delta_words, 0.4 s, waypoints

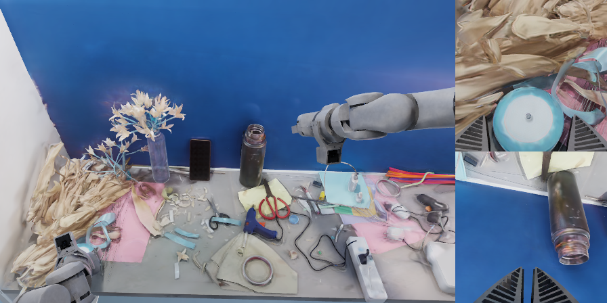R 228 550 725, -14 65 74, -98 1 -20, 10. L -406 850 464, -36 73 58, 85 0 52, 94. Camera 876, 2 66 75, 100 -3 0

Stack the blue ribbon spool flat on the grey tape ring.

R right 0 tipaway 0 close 1 L left 2 tipleft 1 open 1
